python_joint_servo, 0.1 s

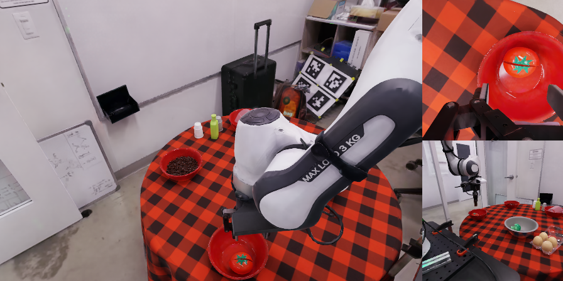R joints 24 29 -2 -126 8 153 54, 501 212 133, -5 5 -100, 64 77 1, 65. Camera 292 495 709, 60 -51 -62, -68 -74 -5
arm.servo_j([0.410, 0.500, -0.029, -2.206, 0.141, 2.676, 0.949])
arm.gripper.move(0.065)

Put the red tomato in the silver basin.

arm.servo_j([0.477, 0.547, -0.064, -2.180, 0.090, 2.719, 1.006])
